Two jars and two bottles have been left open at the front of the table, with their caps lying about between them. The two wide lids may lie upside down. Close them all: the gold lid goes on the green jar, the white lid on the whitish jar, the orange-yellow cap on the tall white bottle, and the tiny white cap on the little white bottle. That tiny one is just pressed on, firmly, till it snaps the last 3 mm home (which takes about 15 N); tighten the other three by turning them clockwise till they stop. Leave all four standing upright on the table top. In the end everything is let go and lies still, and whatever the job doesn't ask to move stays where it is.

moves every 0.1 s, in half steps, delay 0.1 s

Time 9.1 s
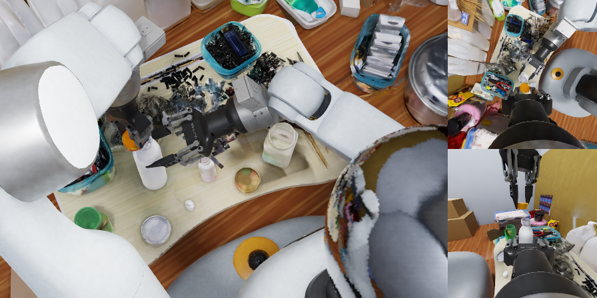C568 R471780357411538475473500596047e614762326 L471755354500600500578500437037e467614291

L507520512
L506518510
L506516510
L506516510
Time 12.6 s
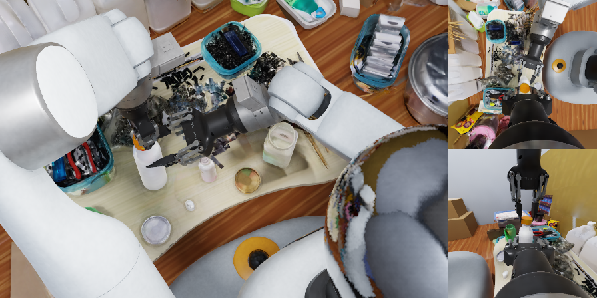C568 R471780357411538475473500596047e614762326 L474765358501600500551500414036e464620299

hold
hold
hold
L500500500500488500490
L500504500500474500490
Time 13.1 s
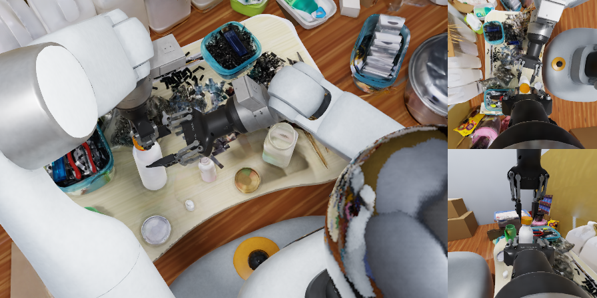C568 R471780357411538475473500596047e614762326 L474765358501600500552500415036e463620299

L500508500500470500490e472514497
L500508500500470500490e471516499
L502508501500470500490
L500506500500470500490
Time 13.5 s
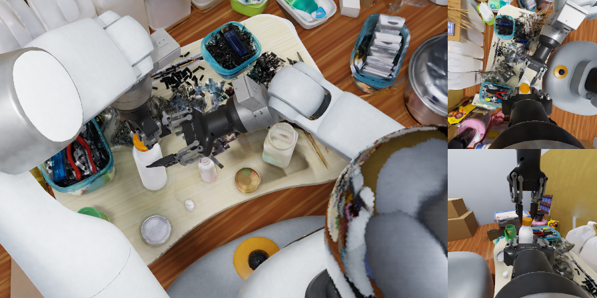C568 R471780357411538475473500596048e614762326 L474765358501600501573500431036e460622298

L501508498500484500490
L499504497
L499500497
L499498497
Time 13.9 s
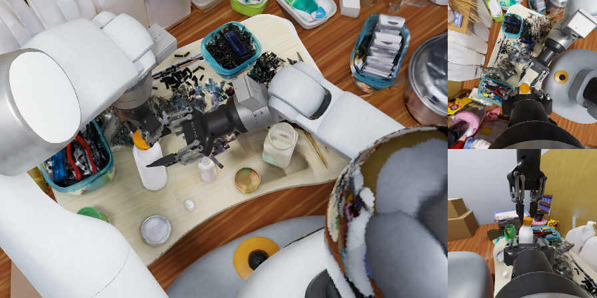C568 R471780357411538475473500596047e614762326 L474765358501600501576500435036e460622298

L500500500
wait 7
L500500500500516500490
L500502500500534500490
L500504500502538501490
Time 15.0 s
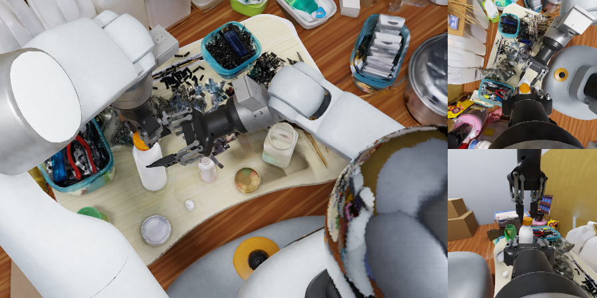C568 R471780357411538475473500596047e614762326 L474765358501600500564500423036e460622298

L500506500502538501490
L500504500500538500490
L500502500500538500490e478510496
L499500502500538500490e469514491
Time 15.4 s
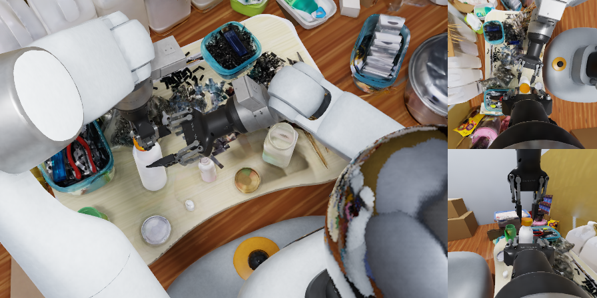C568 R471780357411538475473500596047e614762326 L474766358500600500542500409036e460622298

L502502501501538498490
L499502502501538498490
L499506502501538498490e470518494
L499504502502536501490e462522490
